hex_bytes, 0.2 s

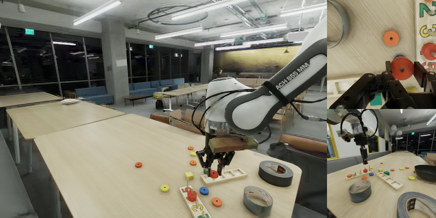R 181 380 513, 1 100 2, -99 1 -14, 36. Camera 500, 0 25 97, 100 2 0

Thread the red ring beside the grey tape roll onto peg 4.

8068CA8447F68077E5FEC
